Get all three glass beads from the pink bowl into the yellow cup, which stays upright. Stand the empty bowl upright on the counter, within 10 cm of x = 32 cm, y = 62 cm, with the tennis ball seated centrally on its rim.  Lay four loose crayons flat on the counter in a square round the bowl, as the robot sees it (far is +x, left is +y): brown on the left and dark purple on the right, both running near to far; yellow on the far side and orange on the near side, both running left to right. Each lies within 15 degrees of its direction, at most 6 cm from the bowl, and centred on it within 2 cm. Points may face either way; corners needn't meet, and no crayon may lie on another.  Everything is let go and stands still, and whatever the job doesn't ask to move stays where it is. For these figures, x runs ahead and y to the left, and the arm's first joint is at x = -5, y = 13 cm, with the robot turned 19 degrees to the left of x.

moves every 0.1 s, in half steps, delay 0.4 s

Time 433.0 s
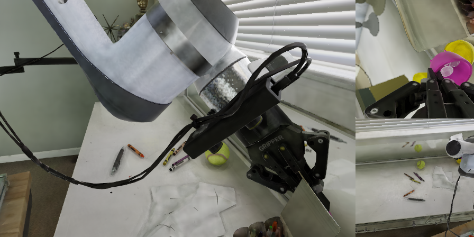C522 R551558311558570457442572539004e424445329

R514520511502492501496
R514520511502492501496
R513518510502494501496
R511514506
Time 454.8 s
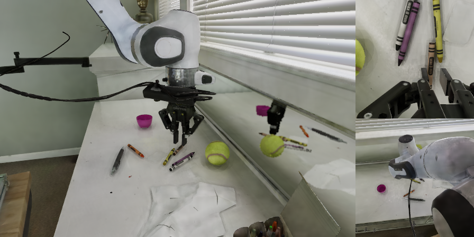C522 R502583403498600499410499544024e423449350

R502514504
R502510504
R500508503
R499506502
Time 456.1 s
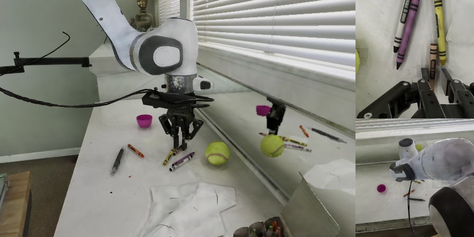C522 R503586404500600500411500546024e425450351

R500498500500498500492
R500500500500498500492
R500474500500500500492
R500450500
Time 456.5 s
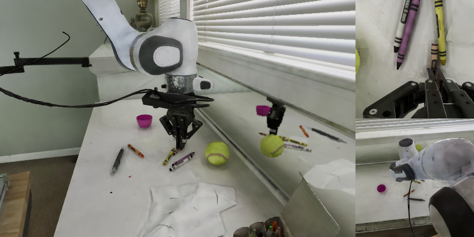C522 R503586404500600500411500545008e424449351

R500416500
R497388498
R494406498
R490434497
R486468499501498506493
R484492501500498507493
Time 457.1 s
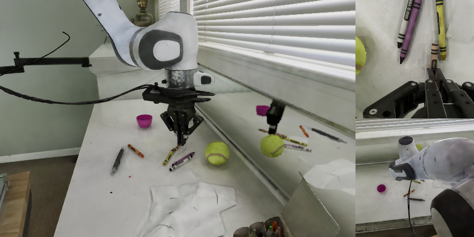C522 R504579404502600500411502545008e422448350

R484500501500498507492
R486500502500498507492
R490500503501500506493
R494498505
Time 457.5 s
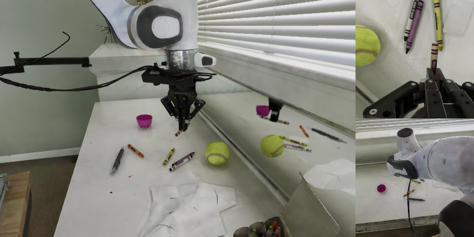C522 R505571404503600500411503546008e418445347

R498498503
R500496503
R503496502
R504496501
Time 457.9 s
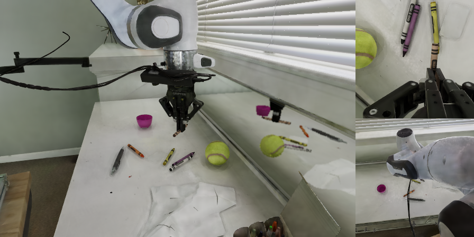C522 R503572404501600499411501545008e417445347

R503498500
hold
hold
hold
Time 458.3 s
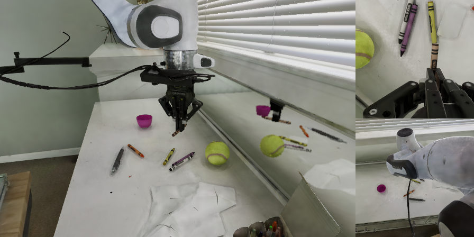C522 R503571404500600500411500545008e417445347

R485500524500512500492
R469500552500524500492
R467500555500526500492
R459500569500532500492
R457500575500536500492
R460500570498538499492
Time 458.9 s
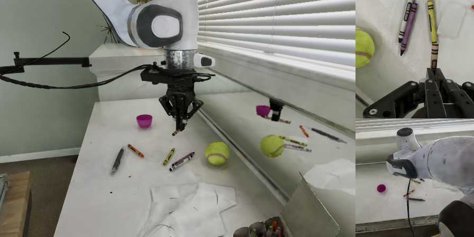C522 R502571406500600500412500548008e417445348

R458502576498540499492
R456504579497542500492
R462506574497540500492
R461508576497540500492
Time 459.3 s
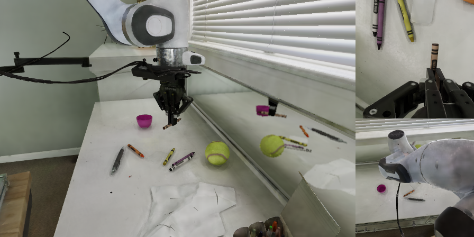C522 R495570416500600501420499560008e416445350

R462508579498542499492
R465508574498540499492
R463508577498540499492
R460508580497542500492
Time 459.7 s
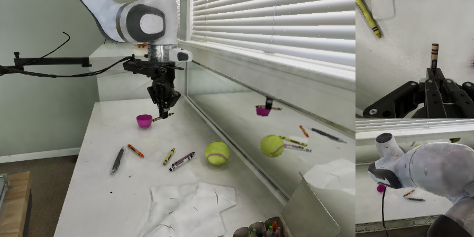C522 R488569427499600501432499573008e414445353

R465510574496540499492
R462512579496542499492
R462514581497542498492
R467514575497540498492
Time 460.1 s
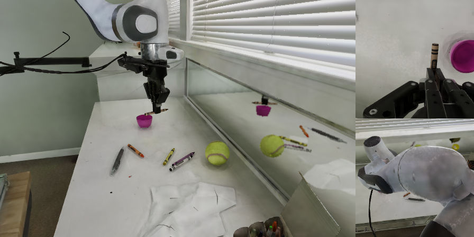C522 R481569438499600501447498585008e414446357

R467528575497540498492
R470538570497542498492
R474546565497540498492
R485556546495532496492
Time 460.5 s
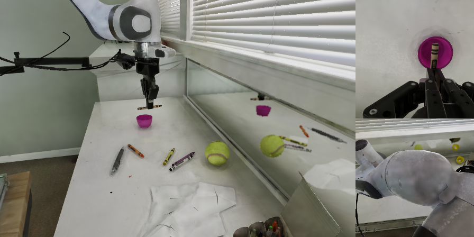C522 R474569449499600501463498593008e414448362

R499560529495522496492
R510558517496516495492
R516552512499512494492
R517544510500510493492
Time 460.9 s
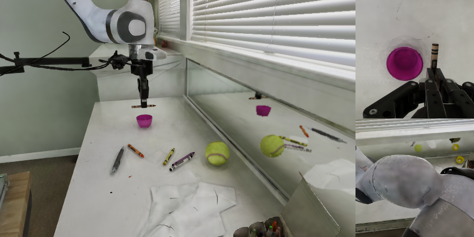C522 R467573459498600501480498598008e414451367

R514538511500510493492
R512532511500508493492
R509528512500508493492
R509528512500506493492
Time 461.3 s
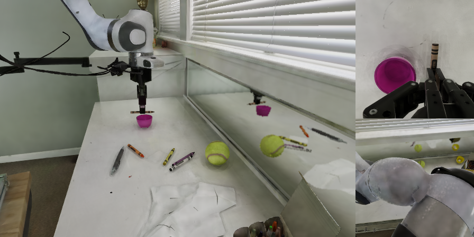C522 R467580460497600500485500599008e416455371

R509530512500506493492
R510526510500506493492
R511522508500504493492
R511516508500504493492
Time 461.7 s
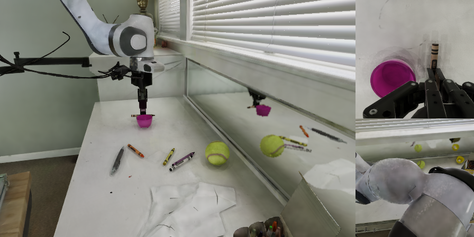C522 R467583460496600500487500599008e417456372

R511514508500504493492
R511512508500504493492
R511512508499504492492
R510512507499504494492
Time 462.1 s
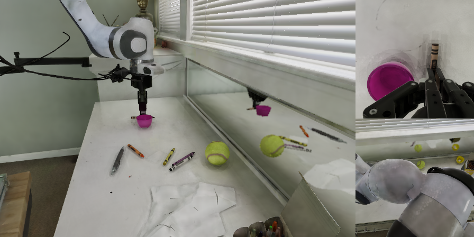C522 R467585460496600500487500599008e417457373

R506510505
R506506502
R506500499
R504498498
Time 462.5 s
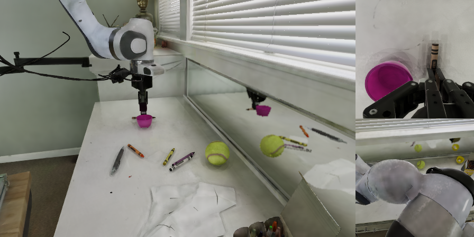C522 R468585461498600500489500599008e417457373

R501496498
hold
R497498498
R497498498
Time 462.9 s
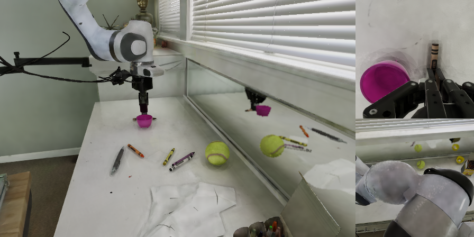C522 R469586461499600500489500599008e417458374

R497498498
R497498498
R497498498
R497498498
R497498498500498500514
R497498498500498500509
R497498498500498500509
R497498498
R497498498
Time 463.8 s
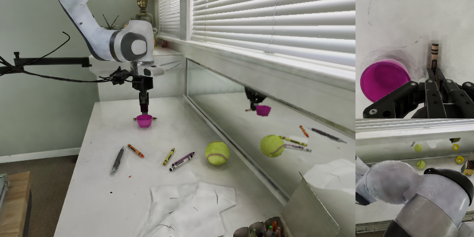C522 R469586461500600500489500599008e417458374

R497498498
R498498496
R498498496
R498500496
R498500496
hold
R500498497
R502462497500496500500
R504428495501492498500
R522402464500482497500
